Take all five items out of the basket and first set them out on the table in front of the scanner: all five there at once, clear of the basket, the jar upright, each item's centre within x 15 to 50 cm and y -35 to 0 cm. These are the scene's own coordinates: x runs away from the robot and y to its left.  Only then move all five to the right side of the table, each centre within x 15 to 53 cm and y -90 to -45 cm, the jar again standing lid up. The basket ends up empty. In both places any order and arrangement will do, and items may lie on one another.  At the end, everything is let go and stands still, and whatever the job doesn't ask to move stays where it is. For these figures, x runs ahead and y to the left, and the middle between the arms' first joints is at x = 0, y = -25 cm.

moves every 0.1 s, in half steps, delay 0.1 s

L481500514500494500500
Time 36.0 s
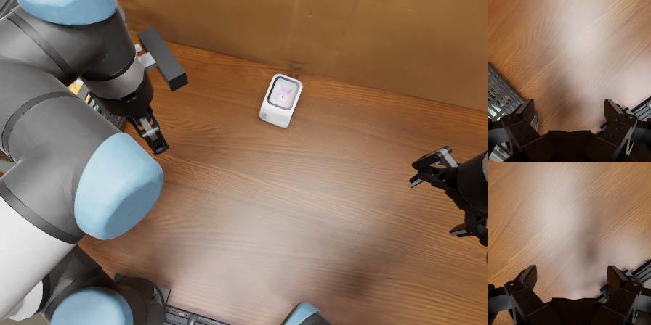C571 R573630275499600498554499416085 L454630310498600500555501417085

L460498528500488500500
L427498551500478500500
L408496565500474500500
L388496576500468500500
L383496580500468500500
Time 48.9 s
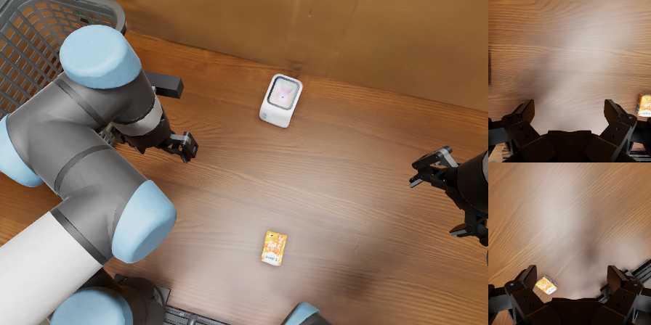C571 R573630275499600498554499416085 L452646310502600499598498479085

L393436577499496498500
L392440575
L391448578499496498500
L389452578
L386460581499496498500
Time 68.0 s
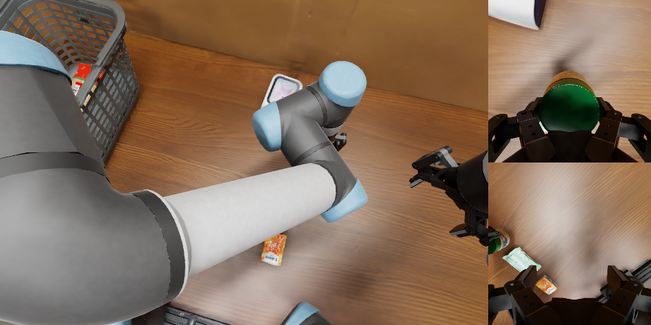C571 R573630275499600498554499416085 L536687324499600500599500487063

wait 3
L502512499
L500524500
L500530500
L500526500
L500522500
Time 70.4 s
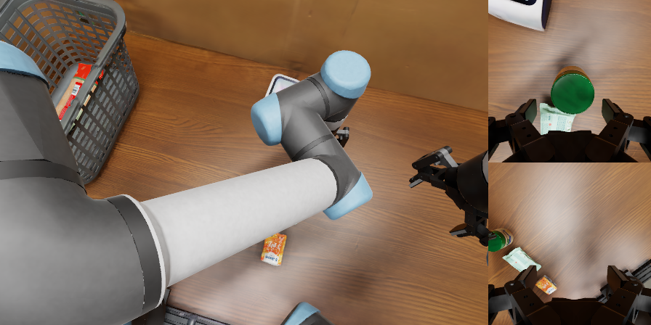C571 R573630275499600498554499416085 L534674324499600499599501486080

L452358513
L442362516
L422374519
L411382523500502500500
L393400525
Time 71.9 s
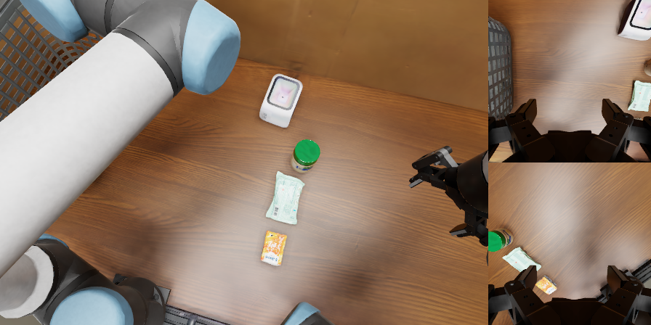C571 R573630275499600498554499416085 L458629341495600497598504479080

L357496529499504504500
L357496531499506504500
L358498533499506502500
L356498534499506502500
L356498534499504502500
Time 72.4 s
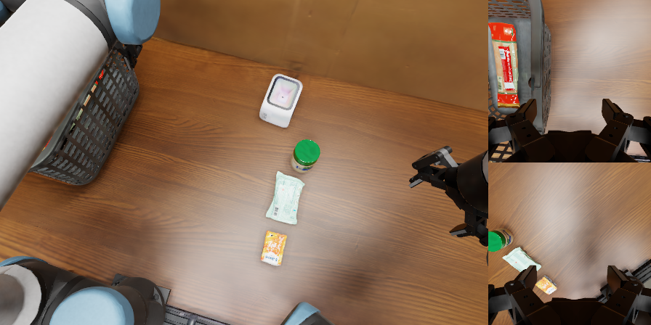C571 R573630275499600498554499416085 L425629349492600496596506474080

L358502533497504503500
L358508533499504502500
L365532531499504502500
L369552530499504502500
L397588524
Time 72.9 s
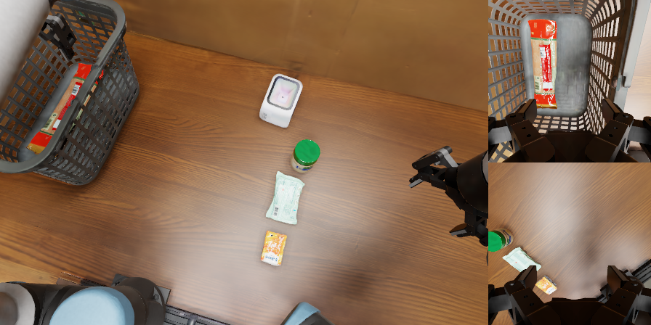C571 R573630275499600498554499416085 L393635356490599494595508471080

L420610518
L451630511
L463636508
L474628505
L476616504
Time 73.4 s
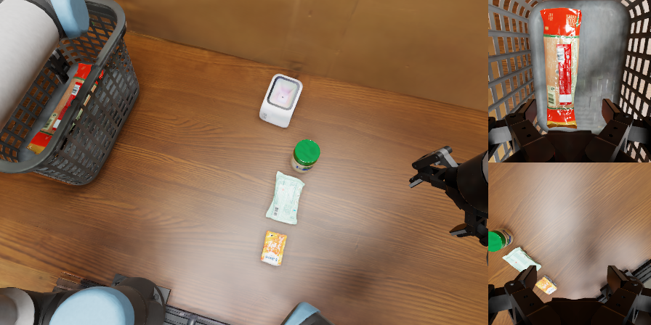C571 R573630275499600498554499416085 L380663359490599494595508470080

L482590503
L484574502
L488550501
L490542501
L494522500
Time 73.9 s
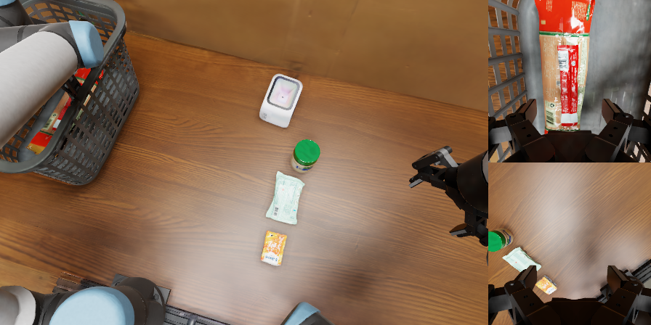C571 R573630275499600498554499416085 L377679360490599494595508470080

L498510499
hold
hold
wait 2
L497522497501500502466
L496544495501500502466
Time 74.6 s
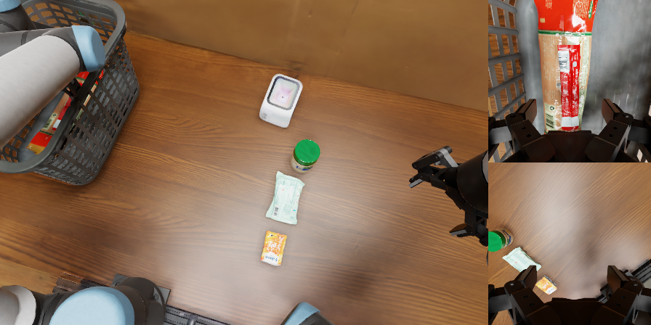C571 R573630275499600498554499416085 L377681359490599494595508470078

L495554495501500502469
L497548497500500500485
L495538497
L498532499
L498516501
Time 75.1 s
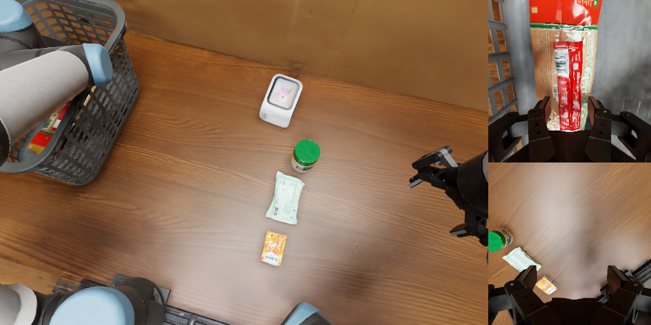C571 R573630275499600498554499416085 L376691358489599494595509471046

L500508500
hold
hold
L500502500500500500460
L500502500500500500460
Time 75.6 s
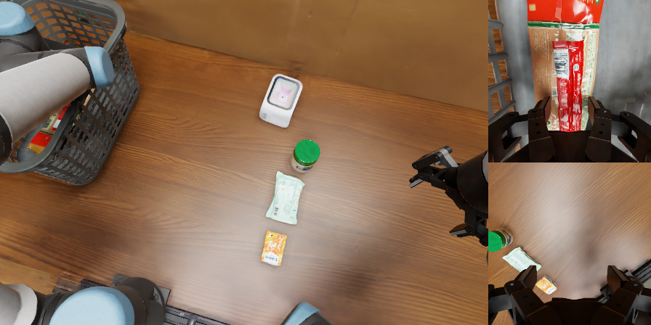C571 R573630275499600498554499416085 L376692358489599494595509471043

L500502500500500500460
L500502500500500500472
L500502500500500500475
L500500500500500500475
L500500500500500500475
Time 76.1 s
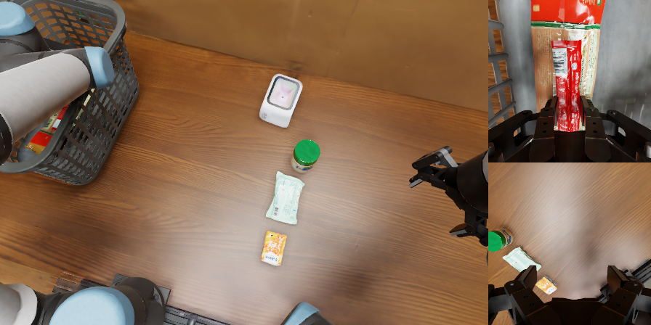C571 R573630275499600498554499416085 L376692359489599495595509471025

L501474498
L501448498
L507404496
L513376496
L521352494
L523346494
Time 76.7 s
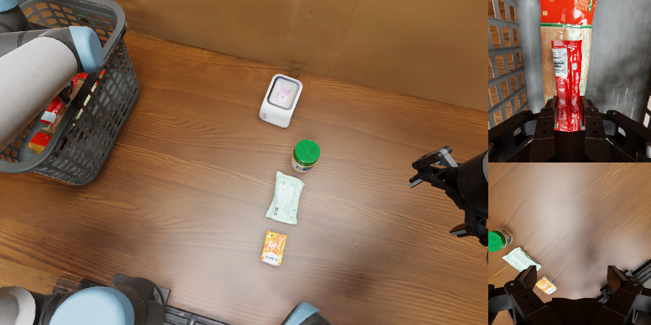C571 R573630275499600498554499416085 L378672357489599494595509471025

L526344491
L528344490
L548352478
L564360470501500498490
L591386454
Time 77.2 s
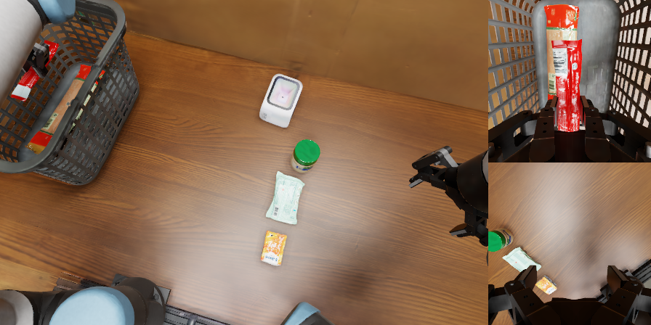C571 R573630275499600498554499416085 L386639352489599493595509471025

L605406446501498496490
L625440434
L630462431
L635492425499500498490
L633506426499500496490
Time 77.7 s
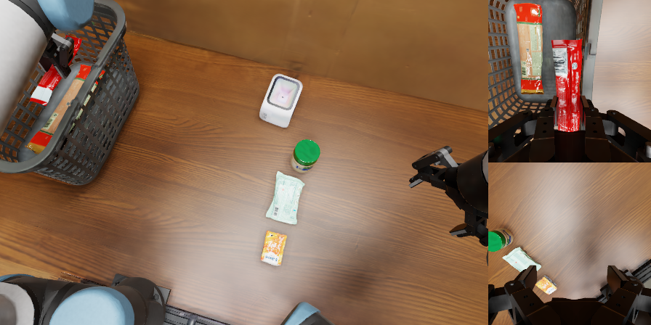C571 R573630275499600498554499416085 L413627338491599493596507472025

L631524426
L630532429501498496490
L626546430
L624552431
L622558431
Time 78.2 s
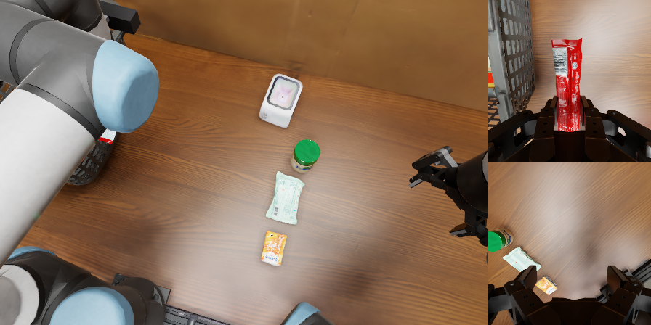C571 R573630275499600498554499416085 L442636321493599492596504473025

L623560433499500496490
L619566434
L617570435
L615574435
L617574435
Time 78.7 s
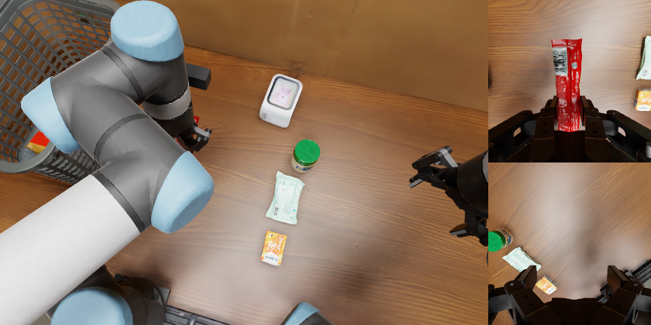C571 R573630275499600498554499416085 L467650307495600492596503473025

L615576435501498498490
L615576435
L613576438
L615576437499500498490
L613580436
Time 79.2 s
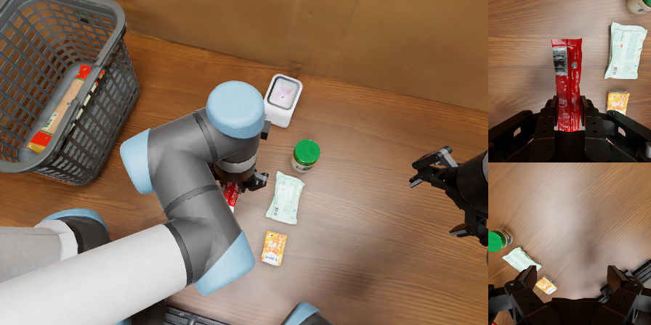C571 R573630275499600498554499416085 L496670292496600492597502474025

L611584436
L597588444499500498490
L584590452
L553580467
L533570478
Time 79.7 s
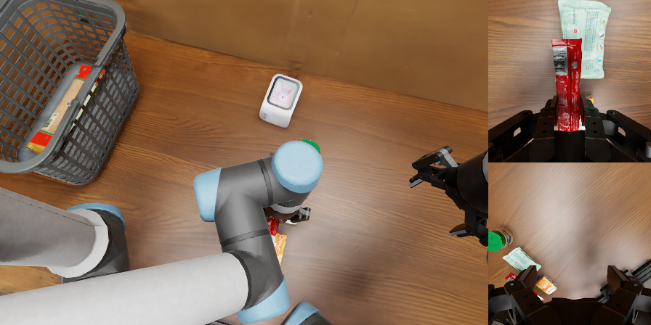C571 R573630275499600498554499416085 L517690280497600492597501474025

L514552492
L507544496
L501530498
L501524498
L503512497
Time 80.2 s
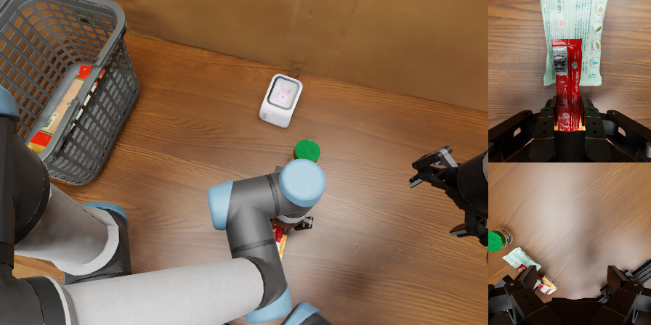C571 R573630275499600498554499416085 L518700279497600492597501474025

L503504497
hold
hold
L502498499499500498540
L502498499499500498540
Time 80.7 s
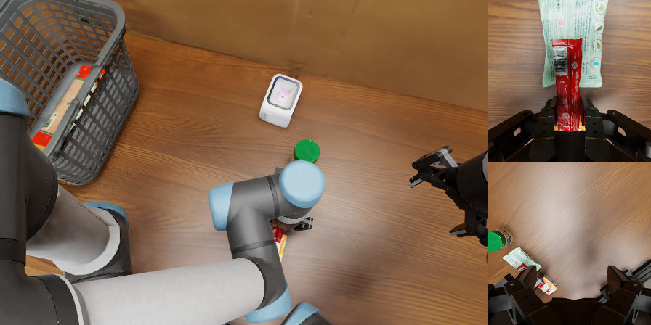C571 R573630275499600498554499416085 L518700279497600492597501474025

L502498499499500498540
L502498499500500500540
L501474502500500500536
L501450504500500500523
L475420521498500501510
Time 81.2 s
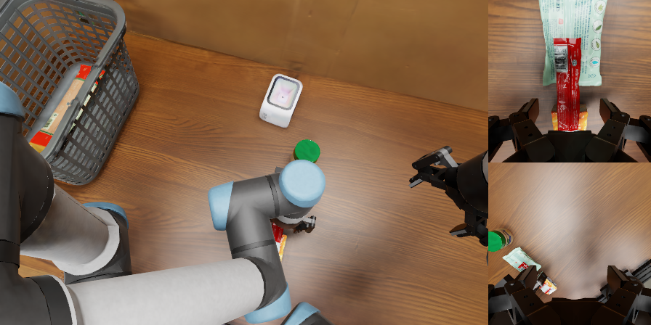C571 R573630275499600498554499416085 L518697279497600492597501474085

L449408539
L416406556496502499500
L403414562496502499500
L391420565494502500500
L391420565
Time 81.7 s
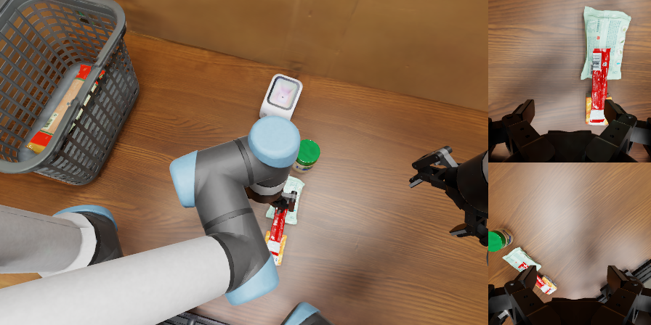C571 R573630275499600498554499416085 L500677290496599488596501473085

L391420565494500502500
L391420565
L392420567494500502500
L392420567496502499500
L390420568494502500500
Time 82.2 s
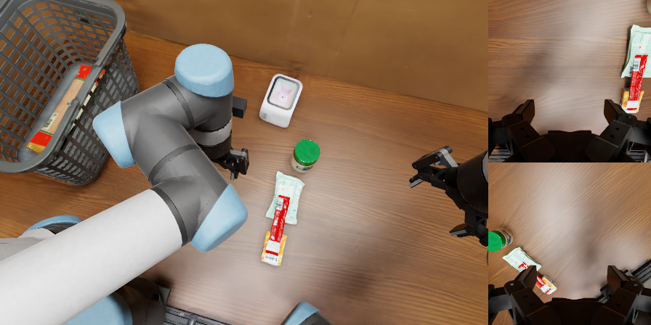C571 R573630275499600498554499416085 L475659305495599484596501472085

L388422566494502502500
L386424567494500502500
L386428567494500502500
L384434569494500502500
L382438570492502502500
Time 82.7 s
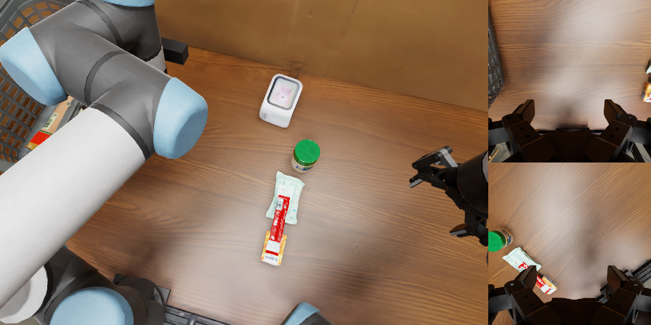C571 R573630275499600498554499416085 L449642320494598479596500472085

L378444571492502502500
L377448571490502503500
L375458574490502503500
L375464574488502503500
L371476575488502503500
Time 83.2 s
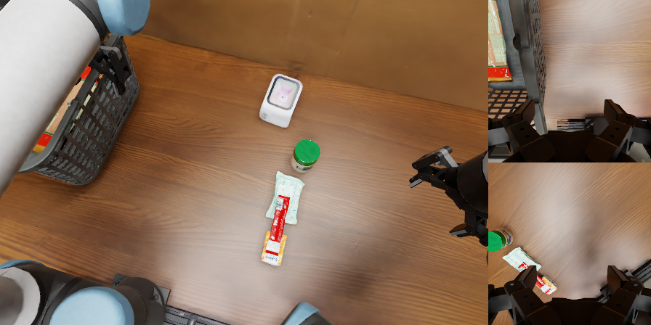C571 R573630275499600498554499416085 L421631336491596472595500470085

L371484575488502503500
L369506575486502502500
L371522575486502502500
L382556568488502503500
L394580560490502503500
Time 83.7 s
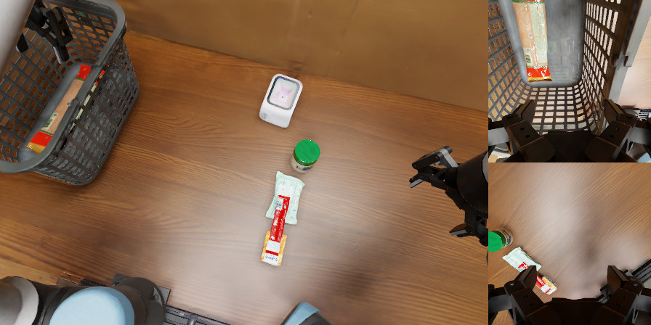C571 R573630275499600498554499416085 L392633353489592463595499468085

L419612545492502502500
L435628536
L457642524
L465646518
L476636511
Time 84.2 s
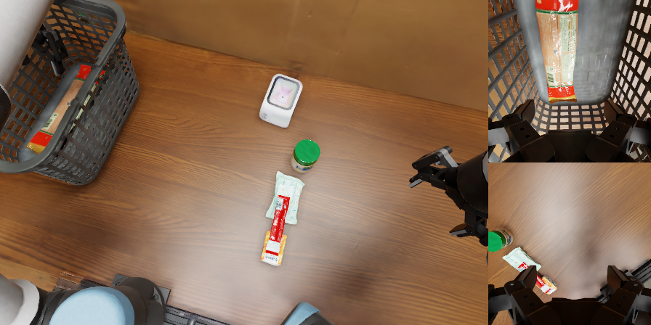C571 R573630275499600498554499416085 L379662361488591460594498467085

L477624508
L481598507
L483580505
L488558503
L490548501
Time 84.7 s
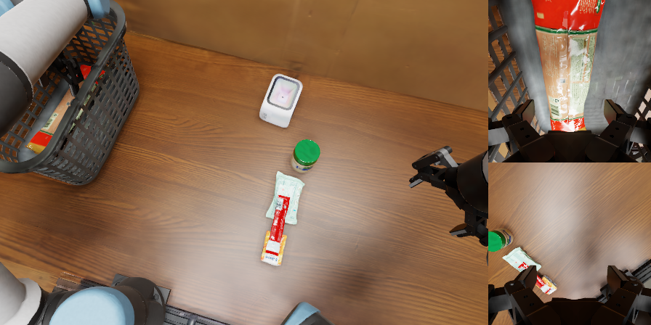C571 R573630275499600498554499416085 L375683363488591460594498467085

L494526500
L493514498
L496504499
L496504499
L498504499
L498504499
hold
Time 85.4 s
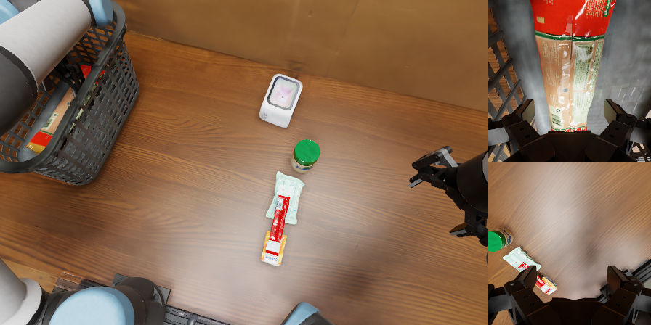C571 R573630275499600498554499416085 L375686363488591460594498467085

hold
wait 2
L497520488505500495500
L496540476511502487500
L494548471511502487500
L496542476508502490500
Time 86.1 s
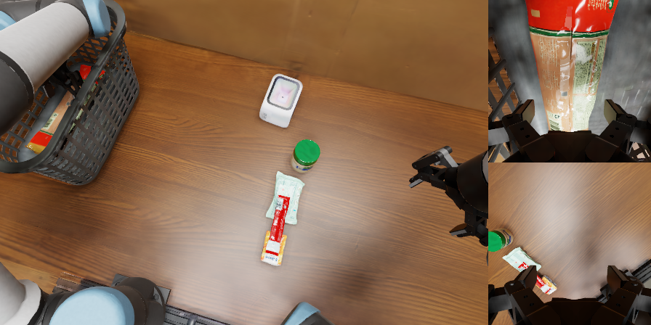C571 R573630275499600498554499416085 L374692360493593464594494466085

L498532484502500491500
L503528487499500488500
L506520490496500487500
L506514492496500487500
L505506496498500492500
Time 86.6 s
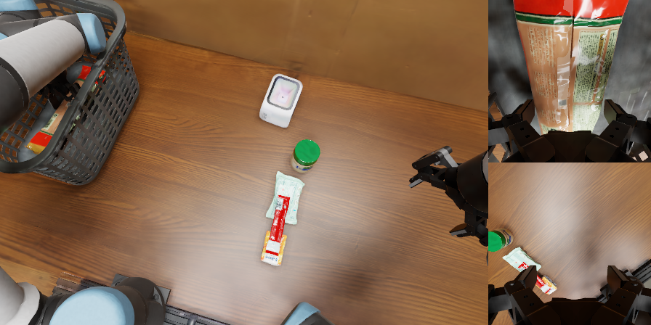C571 R573630275499600498554499416085 L374699357501593463593486466085

hold
hold
hold
hold
L500500500500500500460
L500500500500500500460
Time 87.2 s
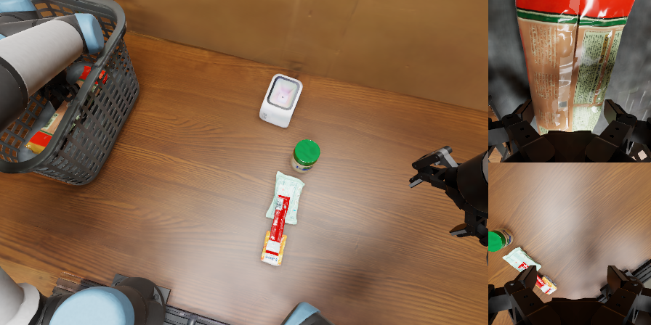C571 R573630275499600498554499416085 L374699357502593463593485466083

L500500500500500500460
L502500499500500500460
L500500500500500500460
L500500500500500500460
L502474499
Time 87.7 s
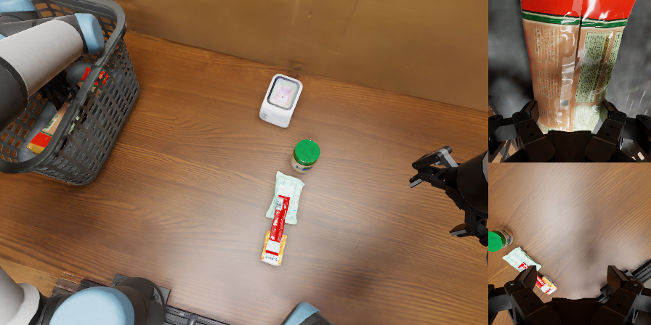C571 R573630275499600498554499416085 L374699357502593463593485466070

L502448499
L506408498
L510386499
L514366498
L514362498
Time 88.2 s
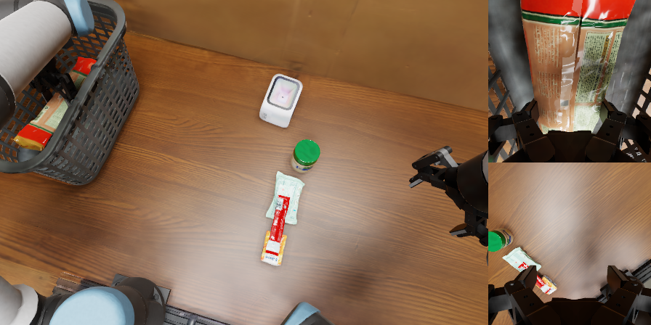C571 R573630275499600498554499416085 L376680356502593462593484466070

L514360498
L516362498
L522364496
L525364493
L546372485
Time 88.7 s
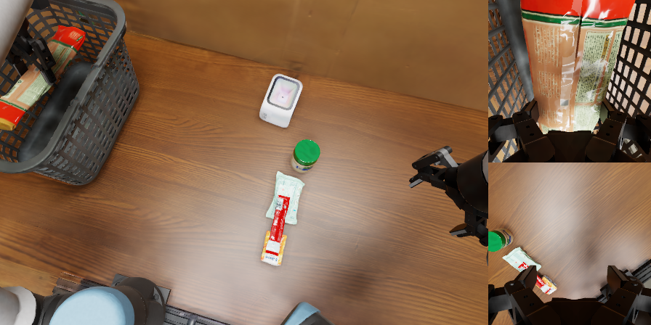C571 R573630275499600498554499416085 L380649354502593462593484466070

L560380477501498502490
L587402468501498504490
L600418462504498505490
L614444456504498505490
L620460452504496505490
